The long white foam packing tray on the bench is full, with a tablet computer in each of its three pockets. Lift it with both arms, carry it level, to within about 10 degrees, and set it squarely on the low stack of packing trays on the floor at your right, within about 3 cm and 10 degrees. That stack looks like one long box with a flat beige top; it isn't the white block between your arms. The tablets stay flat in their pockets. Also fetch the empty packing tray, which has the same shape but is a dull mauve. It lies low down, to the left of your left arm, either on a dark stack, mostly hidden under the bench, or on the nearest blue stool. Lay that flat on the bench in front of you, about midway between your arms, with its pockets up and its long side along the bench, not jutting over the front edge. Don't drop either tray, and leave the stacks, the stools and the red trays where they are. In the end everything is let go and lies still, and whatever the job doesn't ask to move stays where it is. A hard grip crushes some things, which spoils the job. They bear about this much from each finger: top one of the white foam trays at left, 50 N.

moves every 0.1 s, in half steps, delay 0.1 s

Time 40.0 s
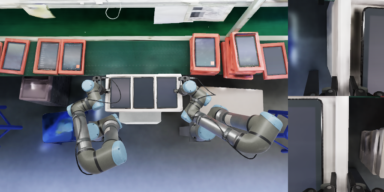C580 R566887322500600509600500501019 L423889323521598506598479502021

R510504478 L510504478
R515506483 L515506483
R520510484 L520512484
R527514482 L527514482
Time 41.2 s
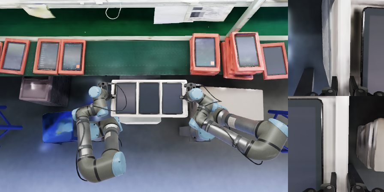C580 R576892312500600508600500500019 L434893314521598507598479500021

R532514498 L532516496
R530516497 L531516493
R530516497 L532516496
R530516495 L532516494
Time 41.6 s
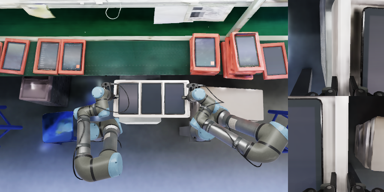C580 R582894311500600508600500500019 L439895313521598507598479500021

R530514495 L532518496
R530514497 L531518493
R521510499 L522512495
R521512499 L522512495
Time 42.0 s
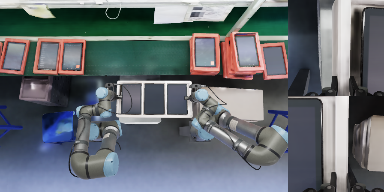C580 R587896311500600508600500500019 L444897313521598507598479500021

R523512500 L523514498
R531516500 L532516498
R531514500 L532516498
R531516500 L532516496
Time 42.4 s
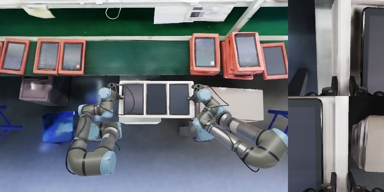C580 R591898311500600508600500500019 L449899313521598507598479500021

R529514499 L532516498
R529516499 L530516497
R529514499 L530516497
R521512499 L521510499
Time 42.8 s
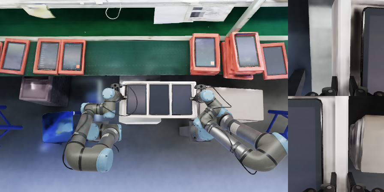C580 R597901311500600509600500500019 L454902313521598506598479501021

R521512499 L523510500
R523514500 L525512500
R531516500 L531516500
R529514499 L531514500
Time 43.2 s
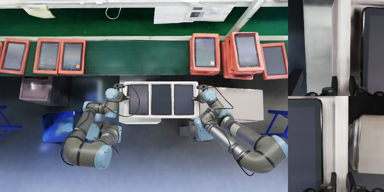C580 R602903311500600509600500500019 L459904313521598506598479501021

R530514497 L531514500
R530516497 L532514498
R529516499 L532516498
R529516499 L531514500
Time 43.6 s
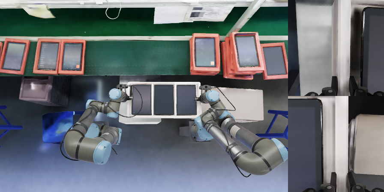C580 R607905311500600509600500500019 L464907313521598506598479501021

R521512499 L523510500
R521512499 L523510500
R523512500 L525512500
R532516498 L531516500
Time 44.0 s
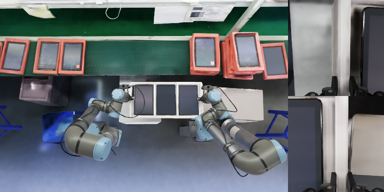C580 R611907311500600509600500500019 L469909313521598506598479501021

R530516497 L531514500
R530516497 L531514500
R529514499 L531514500
R529514499 L531516500
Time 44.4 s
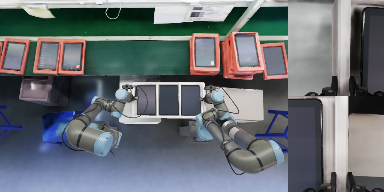C580 R617909311500600509600500500019 L474911313521598506598479501021

R530516497 L531514500
R521512497 L523510500
R521512497 L523510500
R523512498 L525512500
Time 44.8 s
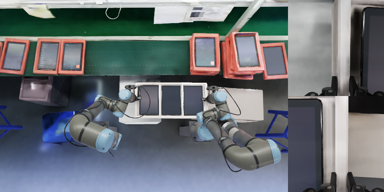C580 R622912311500600509600500500019 L479913313521598506598479501021

R530514497 L531514500
R530514497 L531514500
R530514497 L531514500
R531514500 L531514501
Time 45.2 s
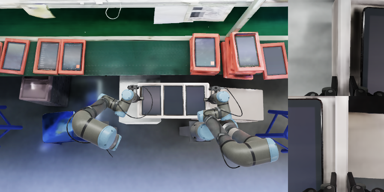C580 R627914311500600509600500500019 L484915313521598506598479500021

R531514500 L531512500
R531514500 L531512501
R521510497 L523510500
R521510499 L522510501
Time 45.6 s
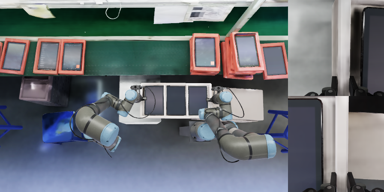C580 R632916311500600508600500500019 L490917313521598506598479500021

R523510500 L525510500
R531514500 L533512500
R532512498 L533512500
R532512498 L532514502500502502490
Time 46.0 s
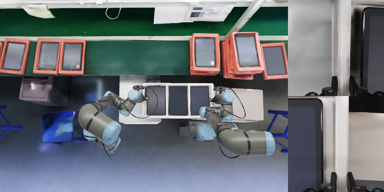C580 R637918311500600508600500500019 L494919313521598506598479501021

R530512497 L531512501
R529514499 L531514501
R529514499 L529512499
R523510500 L523510500
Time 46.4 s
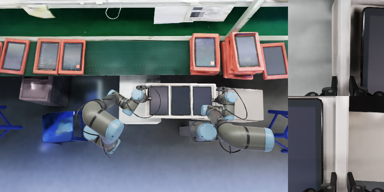C580 R642920311500600508600500500019 L500921314520598506598480500021

R521508497 L523510500
R525510498 L525510500
R532512498500502500490 L532512502
R532512498 L531512501
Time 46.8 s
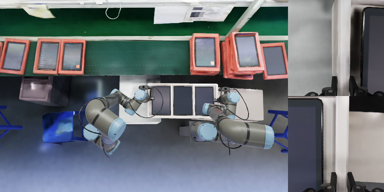C580 R648921311500600509600500500019 L505923314520598506598479500021

R530512497 L531512501
R529512499 L531512500
R532512498 L531512500
R532512498 L533512500500502500490
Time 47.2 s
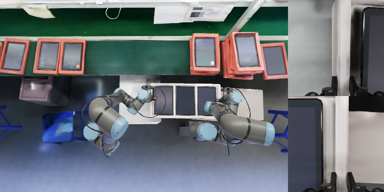C580 R653923310500600509600500499019 L511925314520598506598480500021

R521510497 L522510501
R521510497 L522510501
R523510498 L525510500
R532512498 L533512500
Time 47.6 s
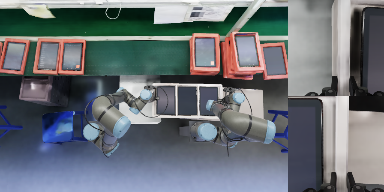C580 R657924310500600509600500499019 L515926315521598506598479499021

R530512497 L531512500
R530512497 L531512500
R530512497 L531512501
R530512497 L531514501
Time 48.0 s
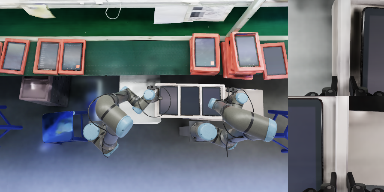C580 R663926310500600509600500499019 L521928315521598506598479499021

R530512497500502502490 L531514501
R521510497 L523510500
R521510497 L523510500
R523512498 L525510500
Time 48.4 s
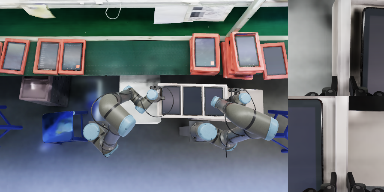C580 R668928310500600509600500498019 L526929315521598506598479499021

R530514497 L531512500
R530514497 L531512500500502500490
R530512497 L531512500
R532512498 L531512501
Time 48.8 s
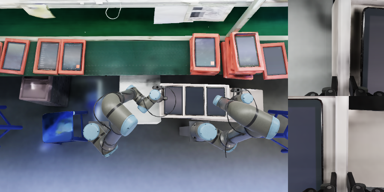C580 R674930310500600509600500498019 L532931316521598506598479498021

R530512497 L531514500
R530514495 L531514500
R522510495 L523512500
R522510495 L523510500
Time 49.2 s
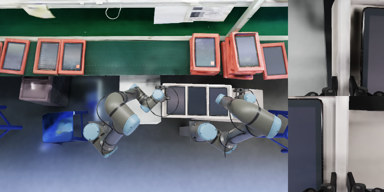C580 R679931310500600509600500498019 L537933316521598506598479498021

R522512495 L523510500
R530514497500502500490 L531512501
R530514497 L531512501
R532512498 L531514501
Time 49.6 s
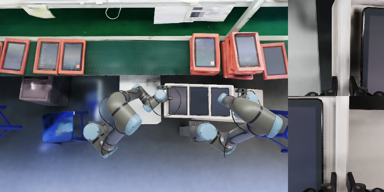C580 R684933310500600509600500497019 L541934316521598506598479498021

R530514495 L531514500
R530514495 L531514500
R528514497 L529514499500502502490
R519510497 L521510499
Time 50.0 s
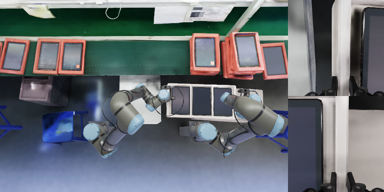C580 R689934310500600509600500497019 L547936317521598506598479498021

R519510497 L521510499
R524512496 L525510500
R530514495 L531514500
R530514495 L531514500
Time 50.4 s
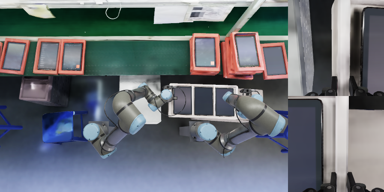C580 R694936310500600509600500497019 L552937317521598505598479497021

R528514495 L529514501
R528514497 L529514501
R528514497 L529514501
R530514497498502501490 L531514500
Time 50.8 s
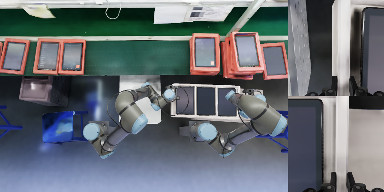C580 R700938310500600509600500497019 L558939317521598505598479497021

R522512495 L523510500
R522512495 L523510500
R522512495 L523512500
R530514495 L531514501
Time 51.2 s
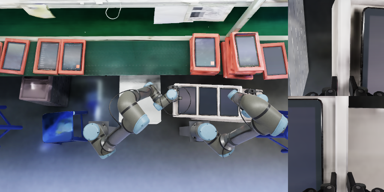C580 R705939310500600509600500496019 L563941318521598505598479497021

R528514495 L531514500500502500490
R530514495 L531514500
R528514497 L529514499
R530514497 L529512499
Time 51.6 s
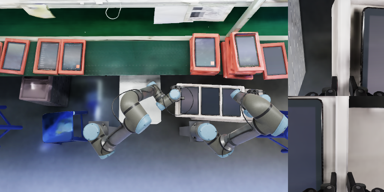C580 R710941310500600508600500496019 L568943318521598505598479496021

R528514495 L529514499
R522512495 L523510500
R520512495 L523512500
R521514497 L523512500
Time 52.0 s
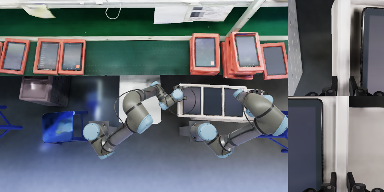C580 R715942310500600508600500496019 L573944318521598505598479496021

R530514497500502500490 L531514501
R528516495 L531514501
R530514495 L531514501
R528516495 L529514499
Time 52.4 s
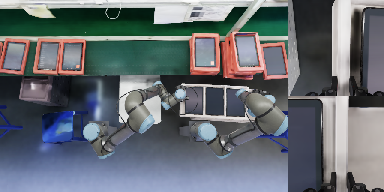C580 R721944309501600509600500495019 L579946319521598505598479496021

R530514497 L529512499
R530514495 L531514500
R521512497 L523510500
R520512495 L521512499
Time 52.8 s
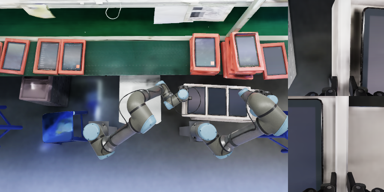C580 R727946309501600509600500495019 L584948319521598505598479496021

R522514495 L523512500500502502490
R530514495 L531514501
R528514497 L529514501
R528514497 L529514499
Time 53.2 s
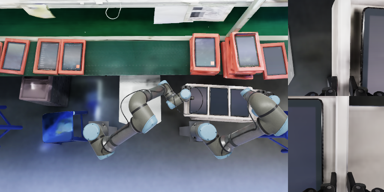C580 R731948309501600509600500495019 L588949319521598505598479496021

R528516497 L529516499
R530516495 L531516500
R528514495 L529514499
R520512495 L521510499
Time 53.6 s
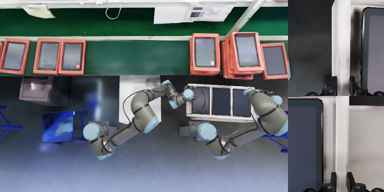C580 R736949309501600509600500495019 L594951319521598505598479495021

R519512497500502502490 L520512501
R523514498 L524512502
R530514497 L531514501
R528516495 L529514499
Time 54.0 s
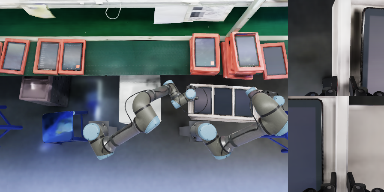C580 R741951309500600509600500495019 L599952320521598505598479495021

R528516495 L529514499500502500490
R528516495 L529514499
R530514497 L531514500
R530514495 L531516500
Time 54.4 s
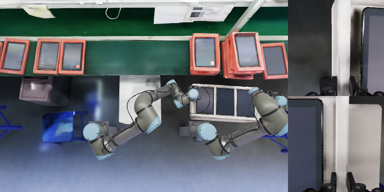C580 R746953309500600509600500494019 L604954320521598504598479495021

R519512497 L521512499
R520514495 L521514499
R521516497 L523514500
R530518497 L531516500
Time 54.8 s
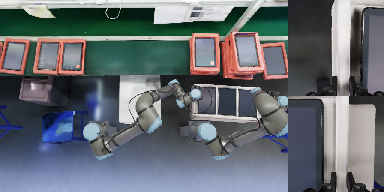C580 R752954309500600509600500494019 L610956320521598504598479495021

R528518497 L529516501
R528518497 L529516501
R526518496500502500490 L527516500
R523516498 L525514500
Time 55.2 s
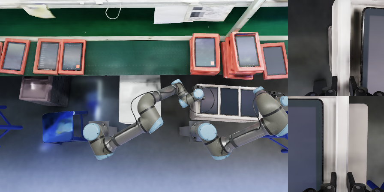C580 R757956309500600509600500494019 L615958321521598504598479494021

R521514497 L523514500
R519514497 L521512499
R514512495 L515510500
R511512497 L513510499
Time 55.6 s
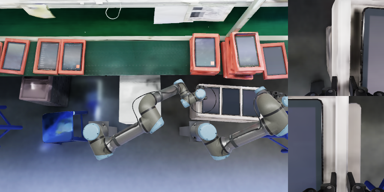C580 R761958309501600509600500494019 L619960321521598504598479495021

R509512496 L511512499
R511514497 L513512499
R509514496 L511512499
R509512498 L511512499
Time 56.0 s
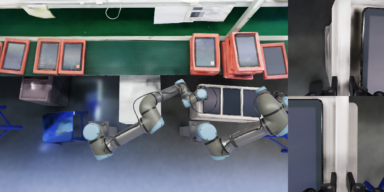C580 R763959309501600509600500494019 L621961321521598504598479495021

R509512498 L509510498
R507512498 L509510498
R505512497 L507508498
R505510495 L506508500
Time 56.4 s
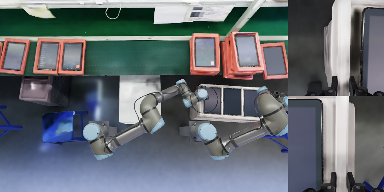C580 R765960310501600509600500494019 L623962322521598504598479495021

R505510497 L504508499
R505508497 L506508500
R503508497 L504508499
R503508497 L505508497
